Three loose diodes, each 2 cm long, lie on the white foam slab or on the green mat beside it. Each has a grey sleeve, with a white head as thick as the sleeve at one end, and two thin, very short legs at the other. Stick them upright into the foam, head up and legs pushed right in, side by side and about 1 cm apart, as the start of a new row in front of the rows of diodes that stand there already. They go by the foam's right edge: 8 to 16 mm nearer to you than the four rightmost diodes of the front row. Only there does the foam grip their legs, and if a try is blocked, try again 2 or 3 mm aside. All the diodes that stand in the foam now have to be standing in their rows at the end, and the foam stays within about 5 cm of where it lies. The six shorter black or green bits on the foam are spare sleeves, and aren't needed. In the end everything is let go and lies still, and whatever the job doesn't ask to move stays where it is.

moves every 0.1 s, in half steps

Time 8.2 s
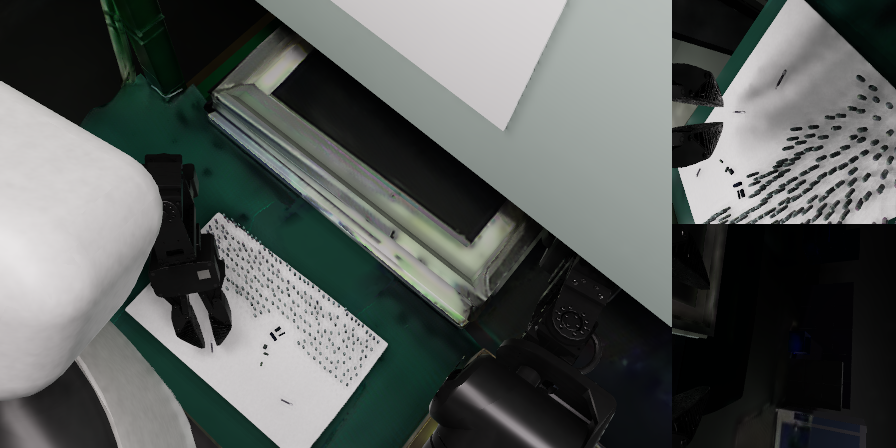C570 R585676331554525580583497445092e497673215 L459732292509586450599499517015e369662328

L493526505
L496520502
L500516500
L501514498e507494516
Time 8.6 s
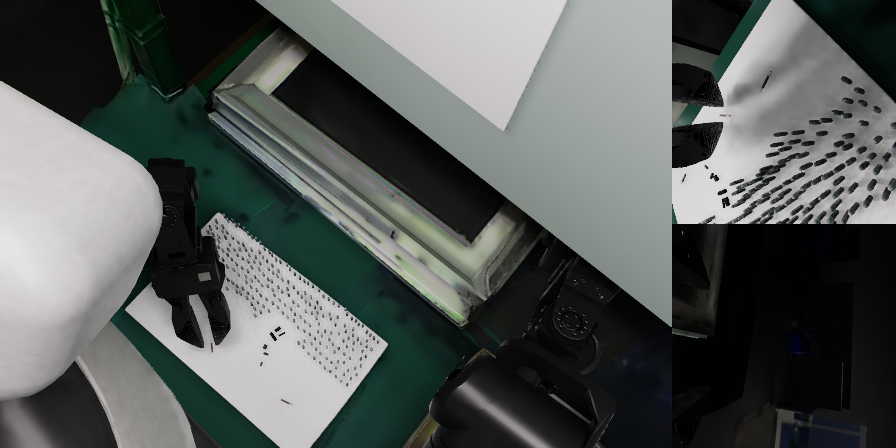C570 R585676331554525580583497445092e497673215 L458737293508587451599500516015e370661330

L501512498e507494519
L496514505
L497516503
L499510502502500501485
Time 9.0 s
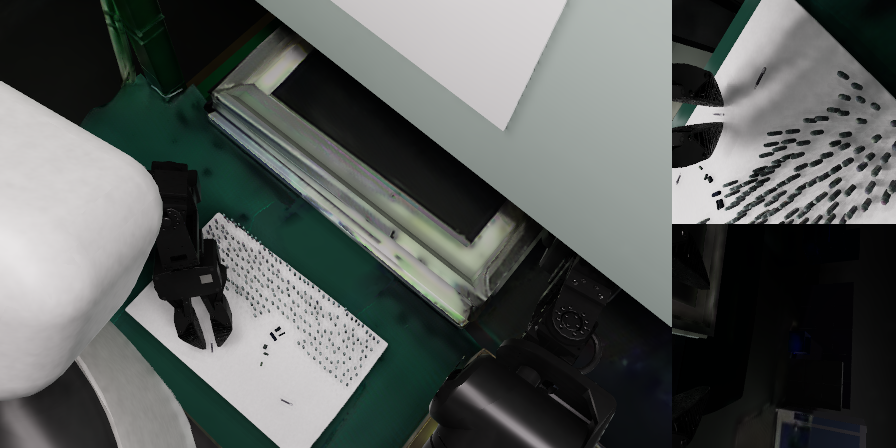C570 R585676331554525580583497445092e497673215 L458739292508587451599500516012e371660332

L500504500502500501485
L500504500502500501491
L499504502
L499504502
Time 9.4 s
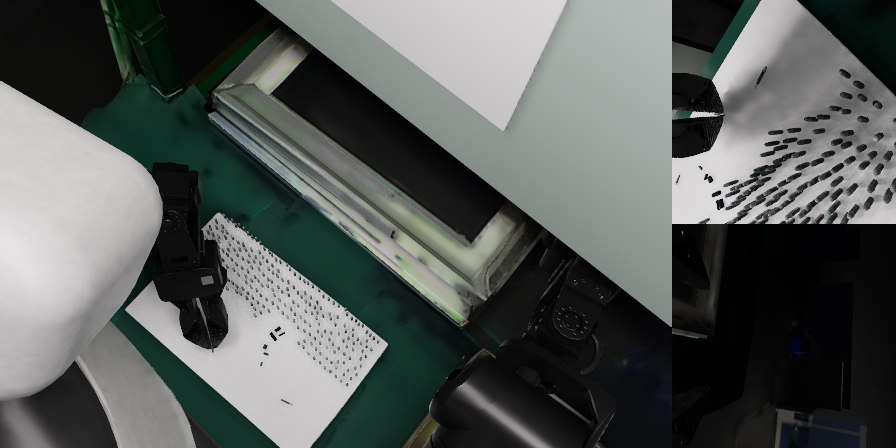C570 R585676331554525580583497445092e497673215 L458739292508587451599500516002e371660332

L499504502
L499504502
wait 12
L499488504501500498499
L501472508503502497499
L506460515514516486499
L512456523526528475499
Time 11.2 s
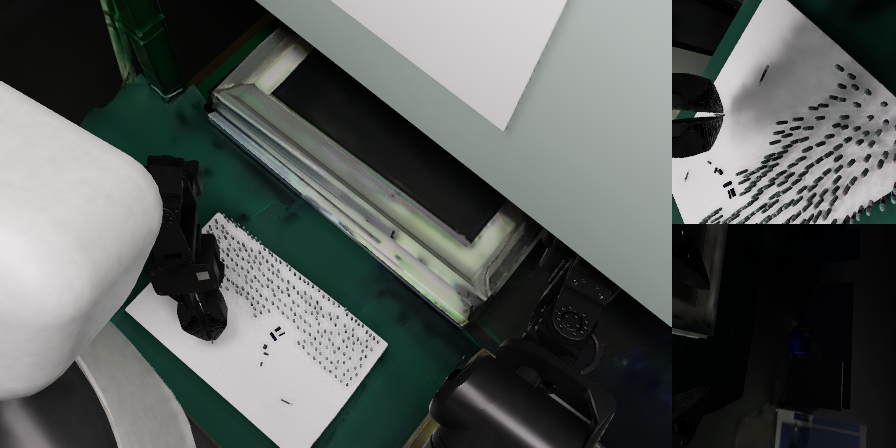C570 R585676331554525580583497445092e497673215 L459735294509589455599495511002e370659334

L517458517534540466499
L524464515542548459499e489470535
L526470506542550459499e492474528
L527474499542550459499
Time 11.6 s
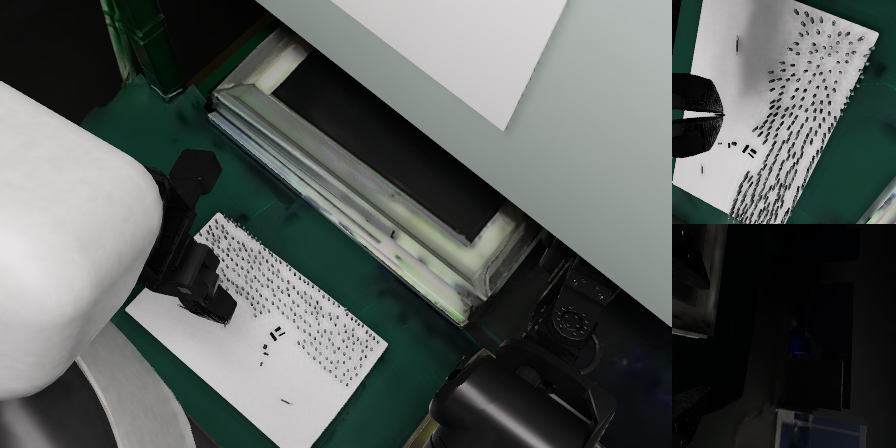C570 R585676331554525580583497445092e497673215 L465728299528594481589468469002e368653339

L532480490541548461499
L534484484541548461499
L538488480541548461499
L539494475541548464499
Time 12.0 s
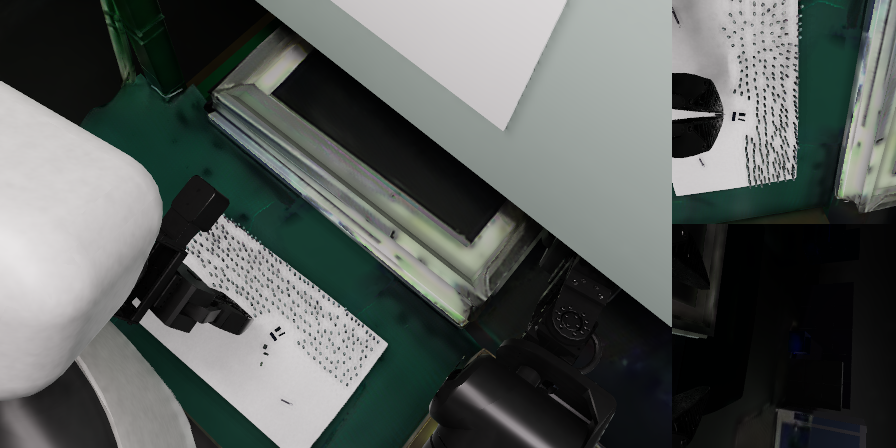C570 R585676331554525580583497445092e497673215 L473726298552586497560462430002e367653340

L545496468541548464499
L549498460539548463498
L553502453539546463498
L555508450538546464498e522528477
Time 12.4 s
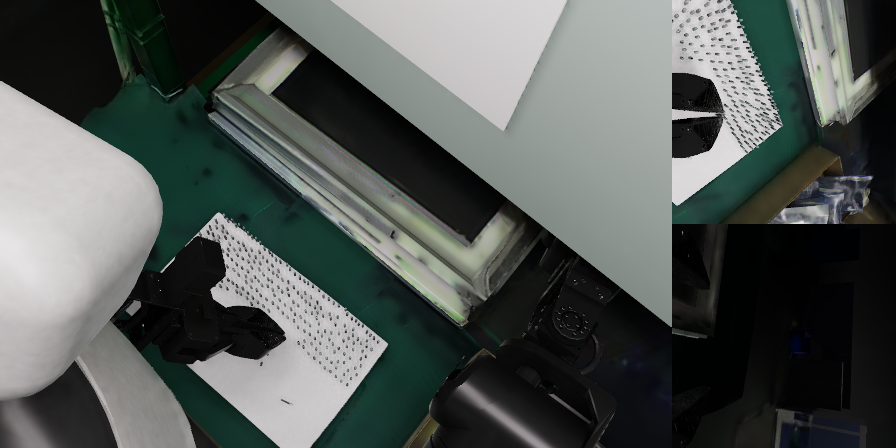C570 R585676331554525580583497445092e497673215 L486725291574567500520477405002e371656338

L557512441536542467498
L556516443534538469498
L550518443525530477498
L541522454517520486498
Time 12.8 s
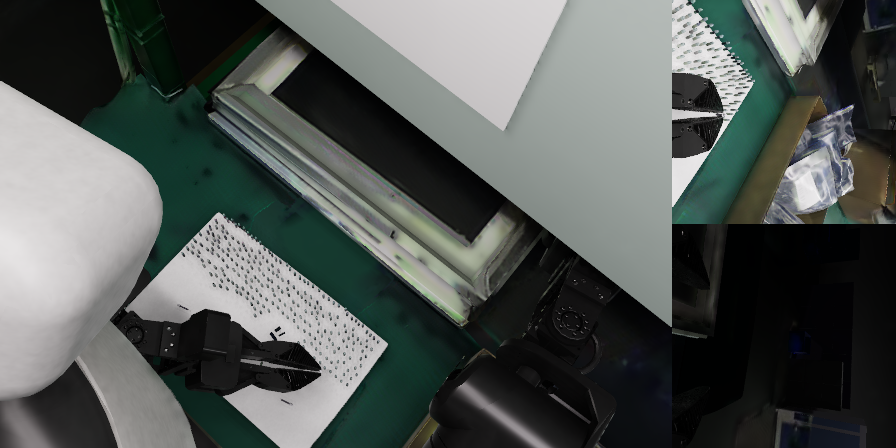C570 R585676331554525580583497445092e497673215 L496728282585552494495496400002e377662334

L530520468508510494498
L517520480
L509510492
L504502495
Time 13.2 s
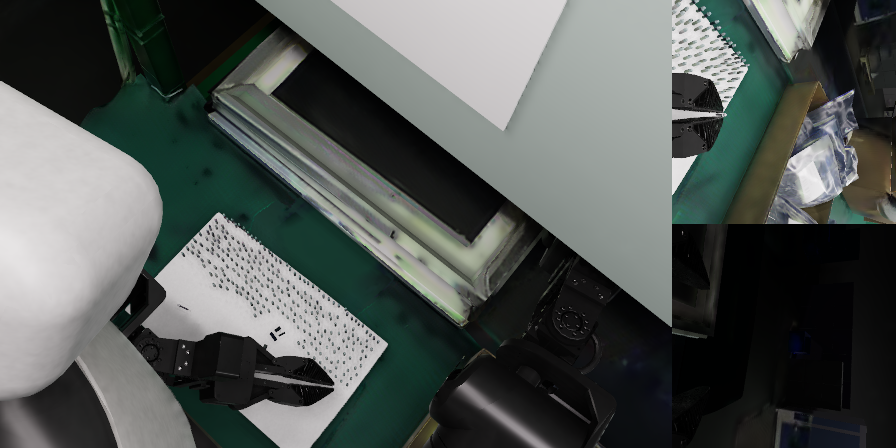C570 R585676331554525580583497445092e497673215 L500731278586550492491500400002e381665331

hold
L501496498
L501496498
hold
hold
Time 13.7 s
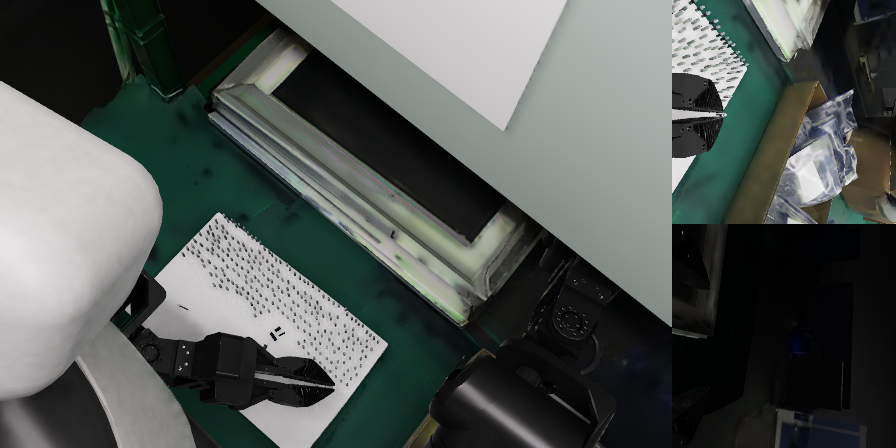C570 R585676331554525580583497445092e497673215 L500731277586550492491500400002e382665331

hold
L500508500
L500516500
L500520500
L498518499
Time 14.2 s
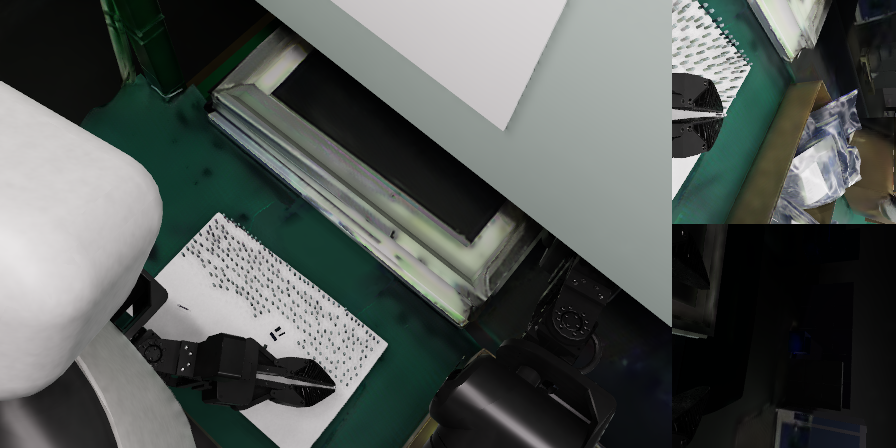C570 R585676331554525580583497445092e497673215 L500734278586550492491500400002e382666330

L498516499
L498514499
L500512497
L500512497
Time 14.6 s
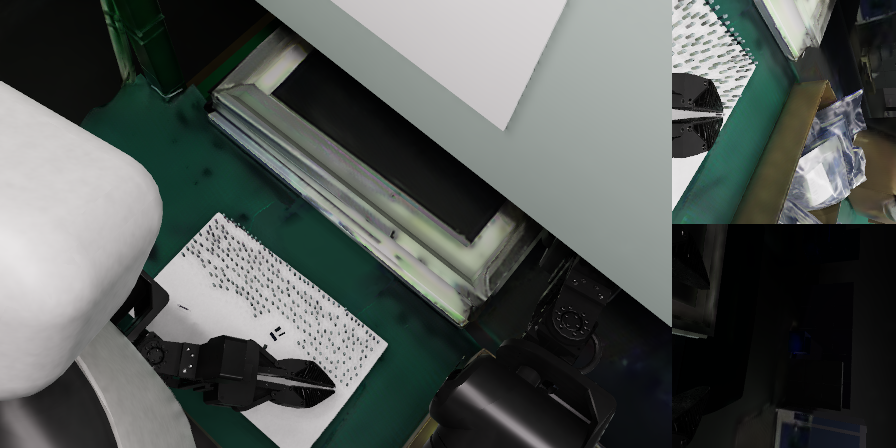C570 R585676331554525580583497445092e497673215 L500736277586550492491500400002e382666329

L498512499
L497512500
L497512500
L498512499
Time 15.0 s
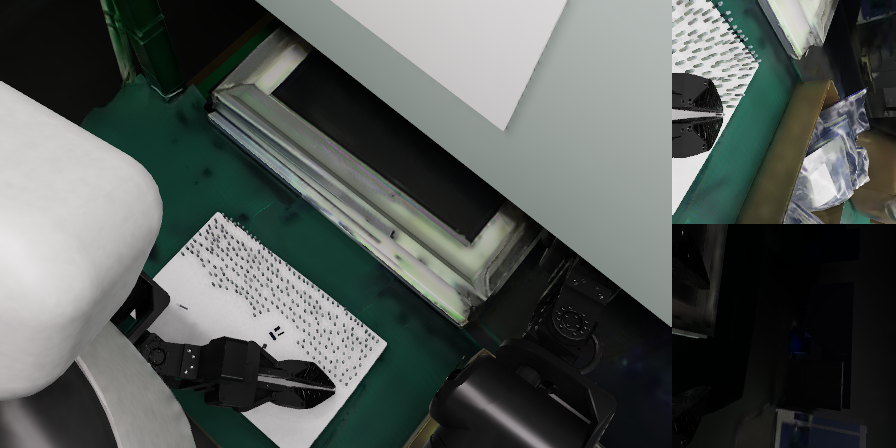C570 R585676331554525580583497445092e497673215 L500738277586550492491500400002e383667328

L498508499
L498504499
L498504499
L498504499
L498504499
L497504500
L497504500
L497504500
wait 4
L500502500500500500514
L500502500500500500506
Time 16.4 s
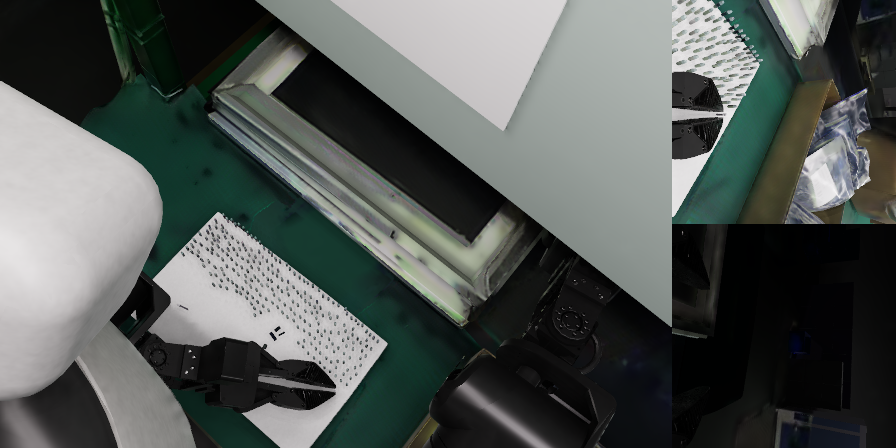C570 R585676331554525580583497445092e497673215 L501738277586550492491500400004e383667328

hold
L503494500
L503494500
L503496500
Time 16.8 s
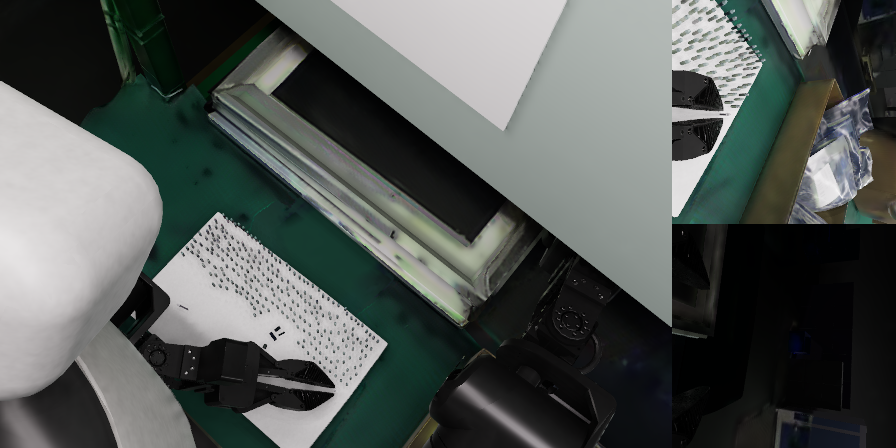C570 R585676331554525580583497445092e497673215 L500739277586550492490500400006e383667328

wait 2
L497498500
L494496500
L486492501
L482486503
L479478503
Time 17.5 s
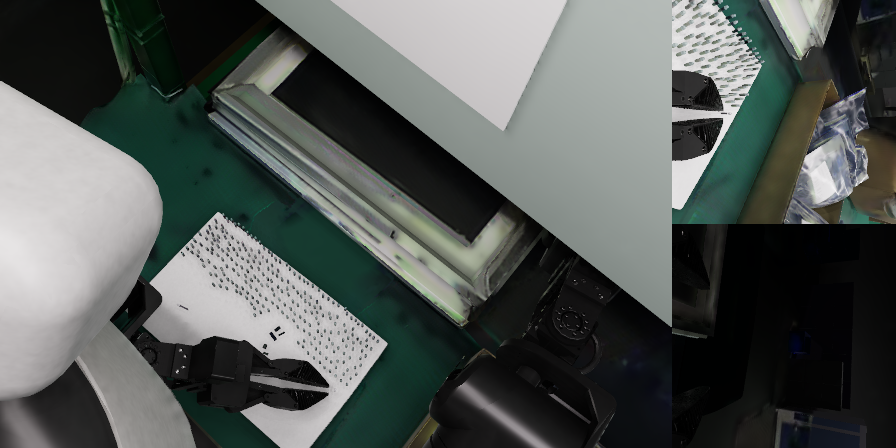C570 R585676331554525580583497445092e497673215 L498737277586550492490500400006e381666329

L478470505
L485480503
L494494500
hold
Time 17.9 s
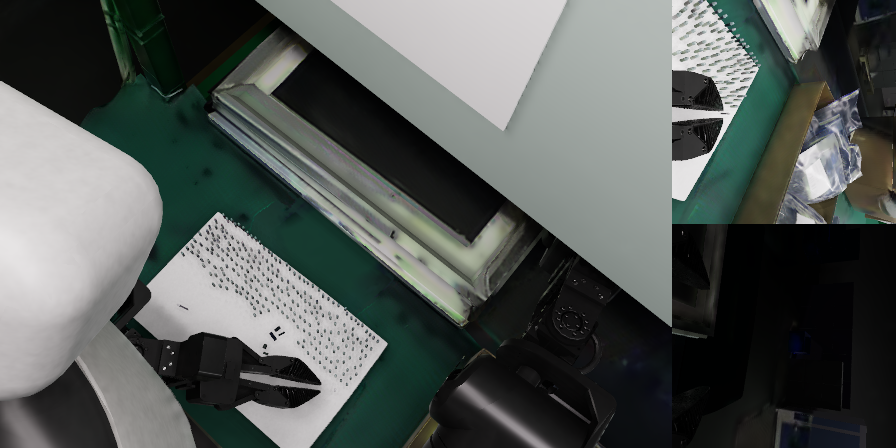C570 R585676331554525580583497445092e497673215 L496733278586550492490500400006e378663332

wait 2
L489490507502502501508
L480478512502504504508
L457474529502508510507
L441474542504514514500
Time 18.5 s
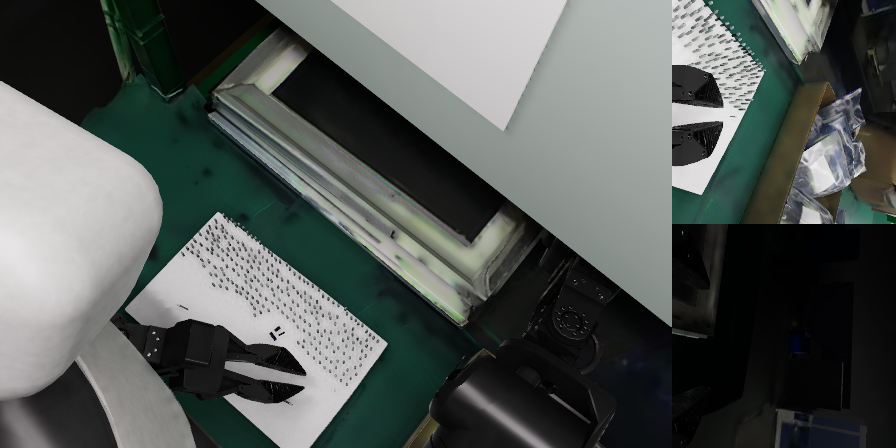C570 R585676331554525580583497445092e497673215 L489730281583555488485500401013e374658337

L416480560509518521500
L404480568509522523500
L397484573508522525500
L397490576509522523500
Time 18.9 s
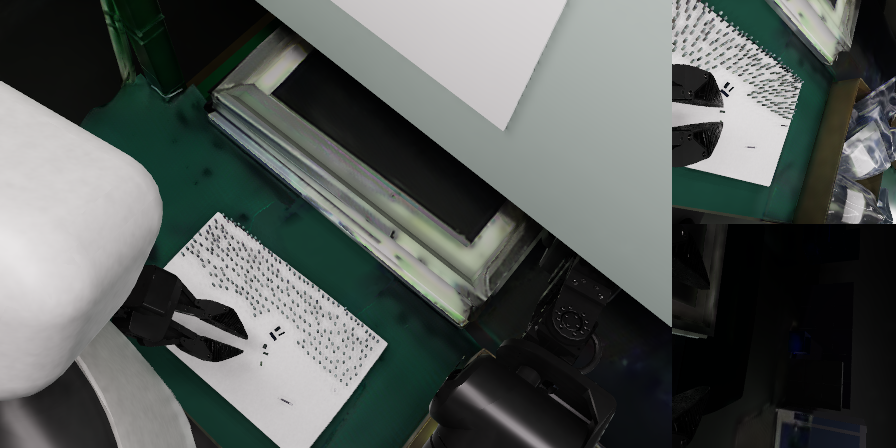C570 R585676331554525580583497445092e497673215 L468727293569569478469500405014e363640349

L401498571509520521500e445408525
L404506571509518521500e453416513
L423516558507514516500
L442522548507510511500
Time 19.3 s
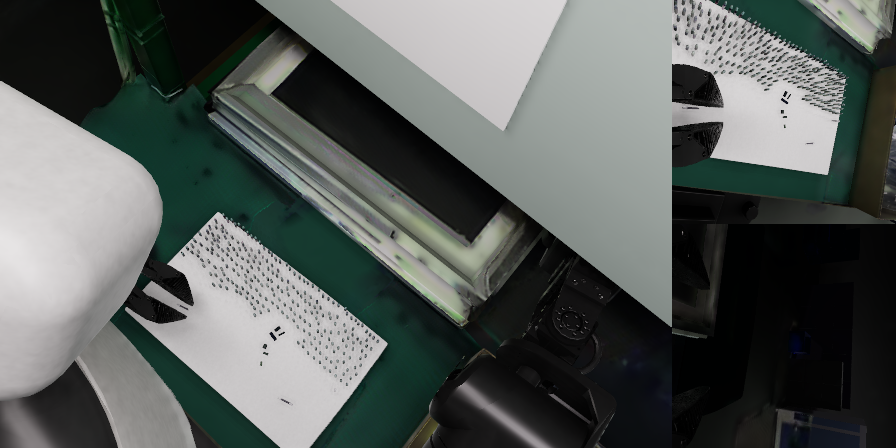C570 R585676331554525580583497445092e497673215 L450729304556578473457500410014e355625352

L467526530503504505500
L483528517
L493516505
L498504499
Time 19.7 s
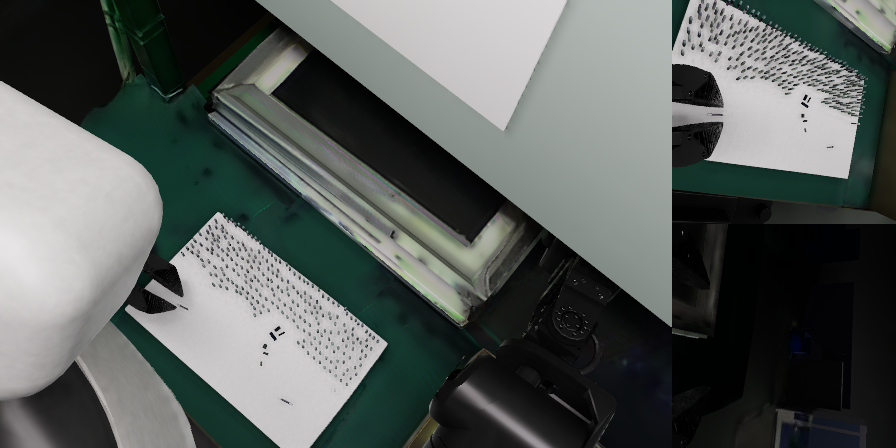C570 R585676331554525580583497445092e497673215 L446732308555580474457500410014e354624352

hold
hold
L501510498
L501522498500502500500
L498518499
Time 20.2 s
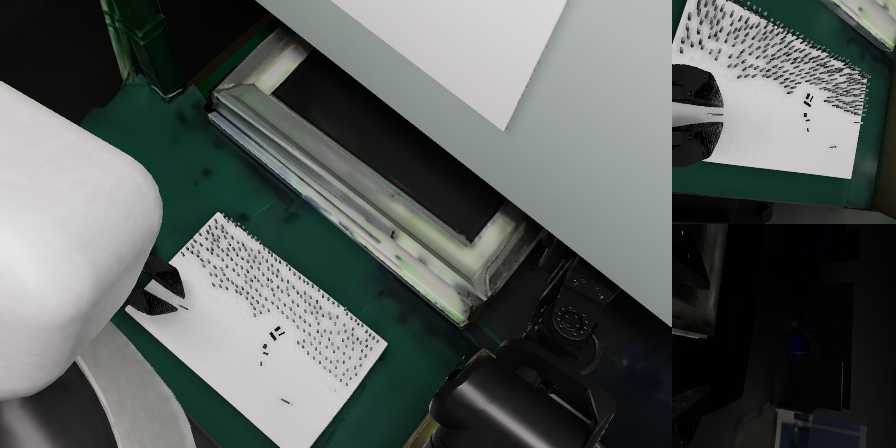C570 R585676331554525580583497445092e497673215 L447735307554580473456500410014e355625352

L501514498
L501516498
L500516500
L500514500
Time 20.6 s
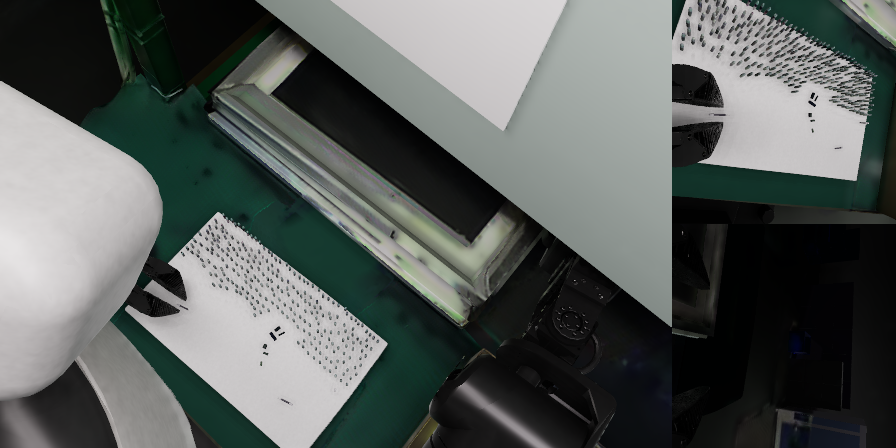C570 R585676331554525580583497445092e497673215 L447738308554580473456500410014e355627352

L501514498
L500514497
L498514499
L500508500500500500486
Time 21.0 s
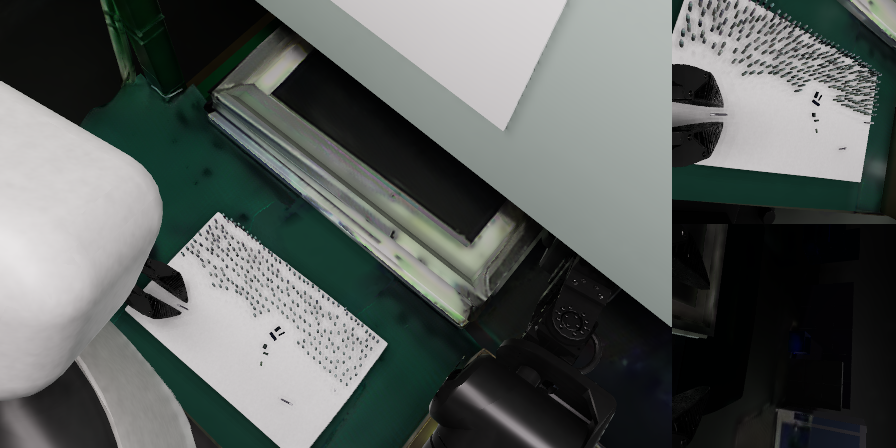C570 R585676331554525580583497445092e497673215 L447740307555579473456500410011e356628352

L500504500500500500486
L499504502502500501492
L497504503
L497502503
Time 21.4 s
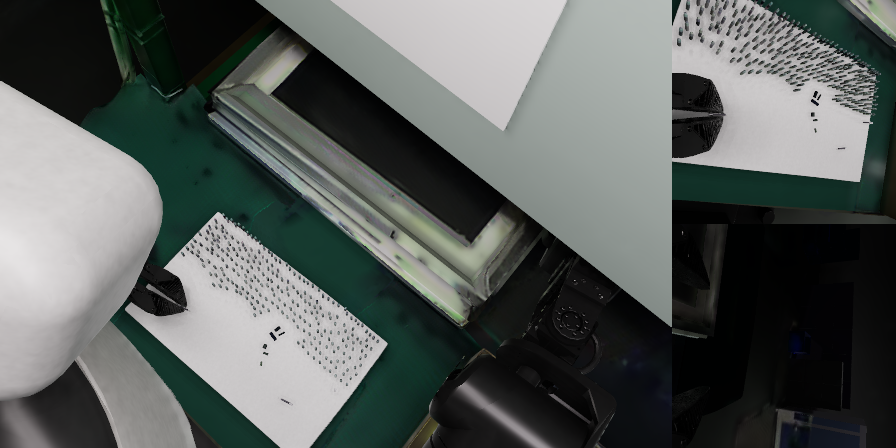C570 R585676331554525580583497445092e497673215 L447740307555579473456500410002e356629352

L497502503
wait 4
L503488503503502500499
L507472501504504498499
L520462498516520493499
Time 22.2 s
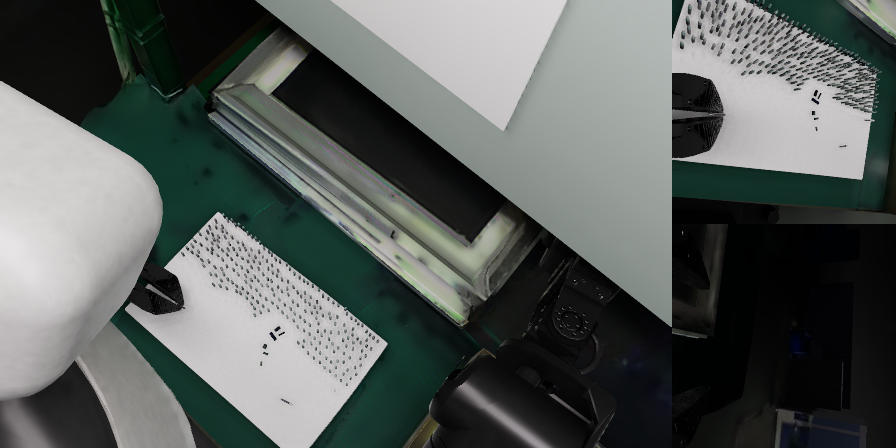C570 R585676331554525580583497445092e497673215 L447738308553581475452504412002e356628352

L534460497530534489499
L546462486538544485499
L553464477545552483499
L554468470547554482499
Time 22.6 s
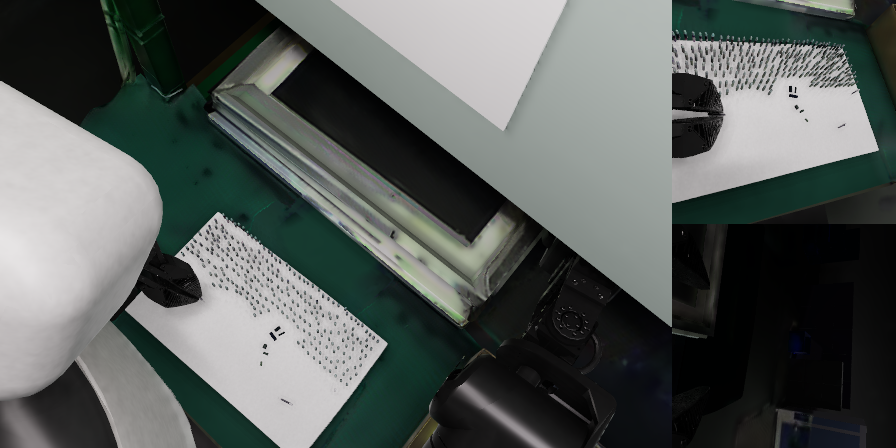C570 R585676331554525580583497445092e497673215 L454732309553583484431532435002e359631353

L549474463545554483499
L543482461546554486499
L542486459546554486499
L541492461547554487499
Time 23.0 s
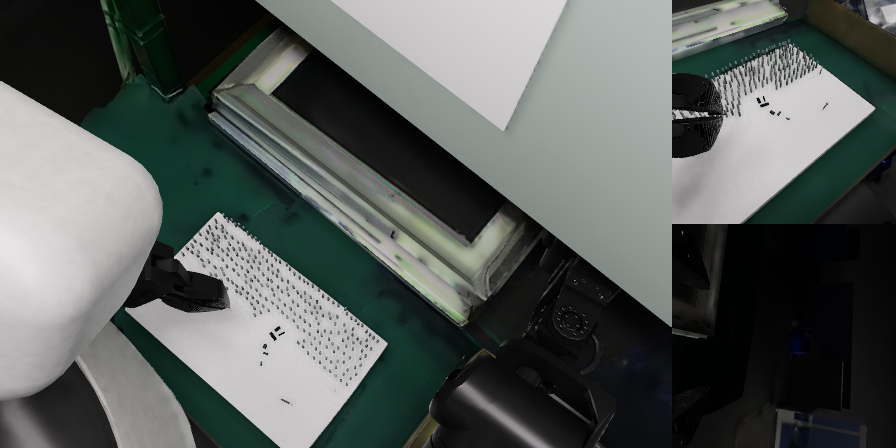C570 R585676331554525580583497445092e497673215 L466727305559580494419558489002e370640354

L539498463547556487499
L541500461548556486499e551528501
L540500465550556487499e550524500
L541502464549554489499
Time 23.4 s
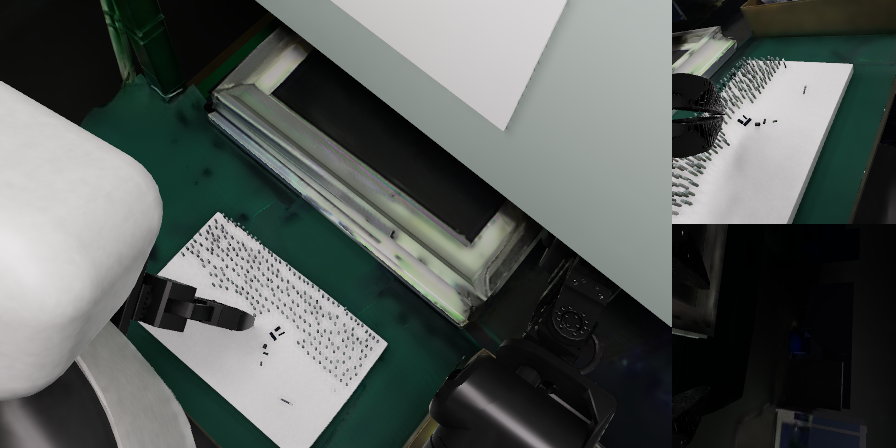C570 R585676331554525580583497445092e497673215 L475726298566575499432560543002e382646354

L547500466551554486499
L548502465551554486499
L547504463553554487499
L551502462551554486499
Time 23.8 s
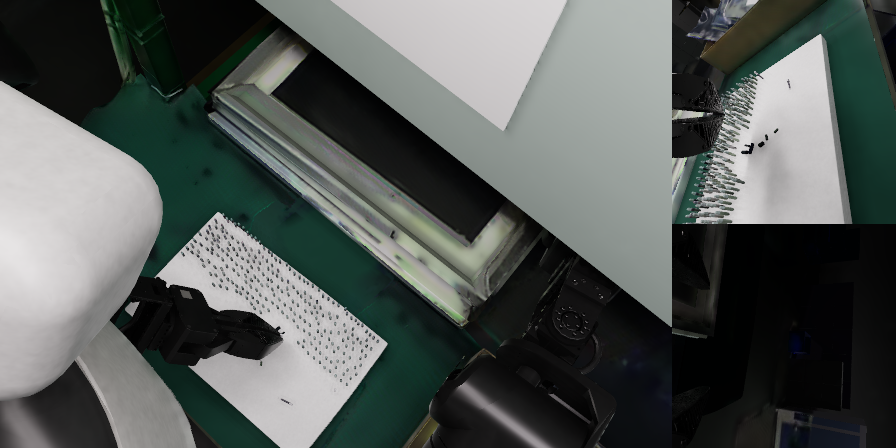C570 R585676331554525580583497445092e497673215 L484726292572569500459543580002e394648356

L550504459550554487499
L550504459550552487499
L550504456547550487499e573498494
L542510459537540490499e560502488
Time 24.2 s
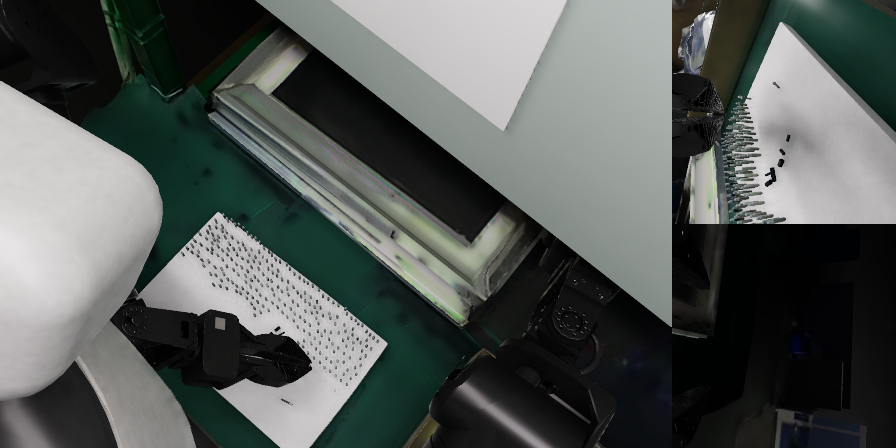C570 R585676331554525580583497445092e497673215 L494727282578562494499510600002e411647355

L538512467528530492499
L526516475515516494499
L514518480504506498499
L503514487
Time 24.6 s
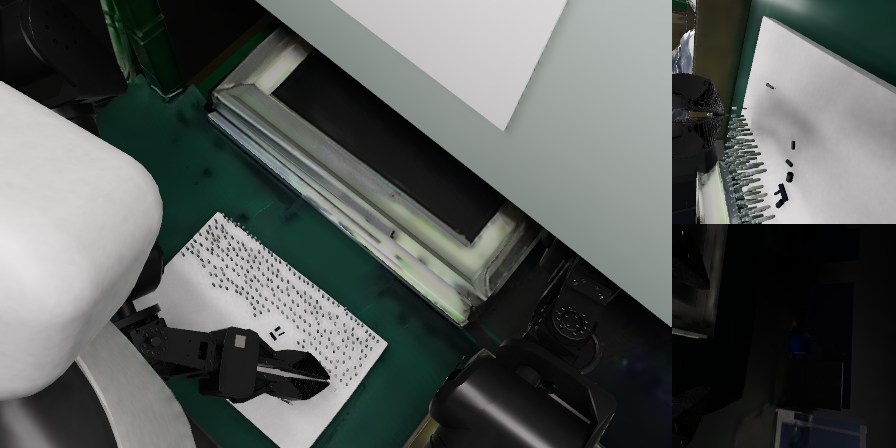C570 R585676331554525580583497445092e497673215 L499730279579560493509500600002e418649352

L501504493
hold
L498500496
L498500496
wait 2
L500506497
L501512496
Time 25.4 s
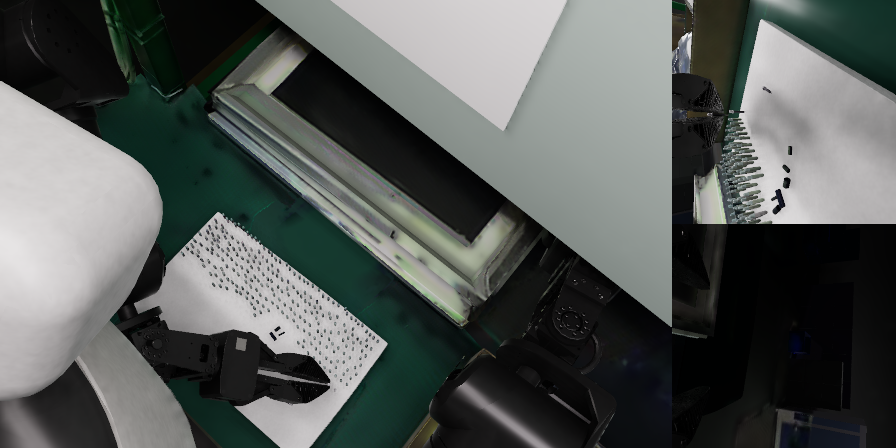C570 R585676331554525580583497445092e497673215 L499732278579561492510500600002e418649352

L503516500
L502516501
L500514503
L500512500
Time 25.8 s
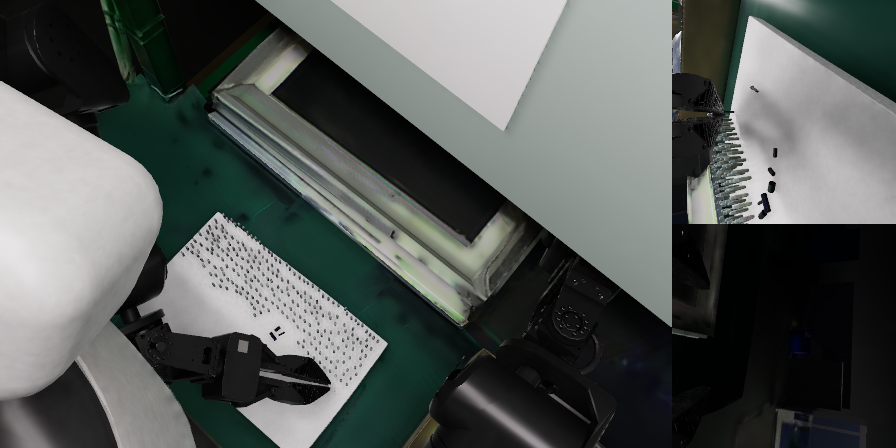C570 R585676331554525580583497445092e497673215 L499735278579561492510500600002e418651350

L500510500
L502510501
L500512503
L499512502
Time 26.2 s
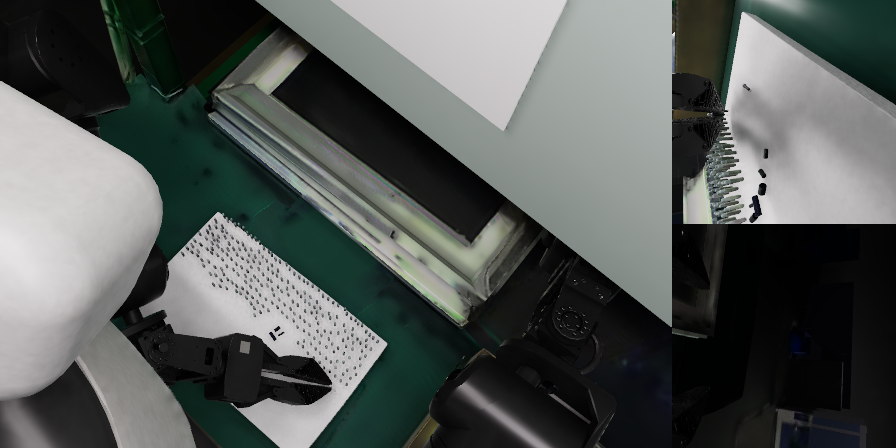C570 R585676331554525580583497445092e497673215 L500736278579560492510500600002e418651349

L497510500
L497510500
L499508502
L500504500
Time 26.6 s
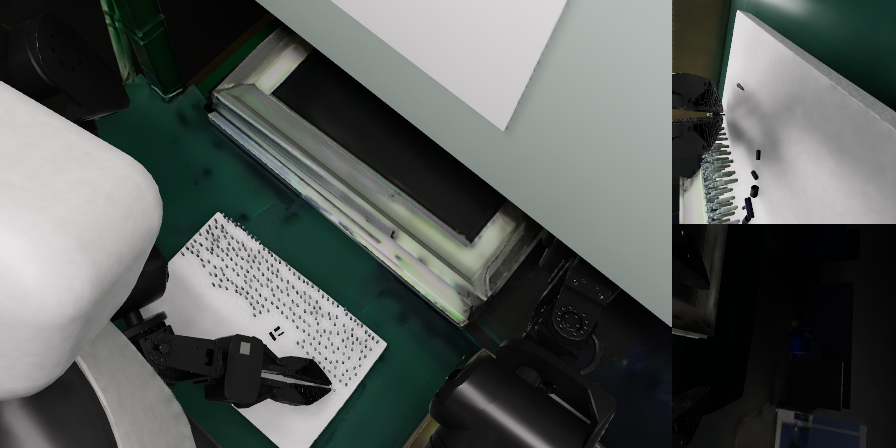C570 R585676331554525580583497445092e497673215 L499738278579560492510500600002e418652349

hold
hold
L499502502502500501514
L499502502502500501506
hold
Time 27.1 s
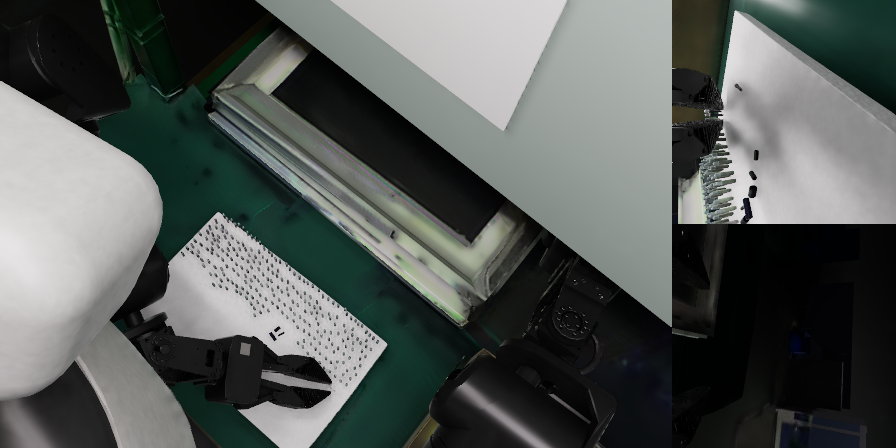C570 R585676331554525580583497445092e497673215 L499738278579561492510500600008e418652349

hold
hold
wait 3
L496500499
L493498499
